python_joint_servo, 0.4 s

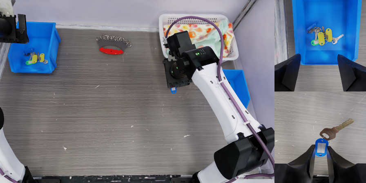R joints 19 100 96 -66 8 7, 349 -204 177, 36 -1 -93, 17 -98 7, 22. L joints 10 122 121 -49 5 9, 529 391 186, 64 3 -77, 0 -100 -4, 69. Camera 12 -16 849, 41 -7 -91, -1 -100 7
right.servo_j([0.324, 1.739, 1.670, -1.156, 0.131, 0.123])
right.gripper.move(0.022)
left.servo_j([0.174, 2.134, 2.118, -0.859, 0.081, 0.160])
left.gripper.move(0.069)

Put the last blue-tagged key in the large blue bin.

right.servo_j([-0.053, 1.627, 1.598, -1.045, 0.036, -0.223])
right.gripper.move(0.016)
left.gripper.move(0.070)
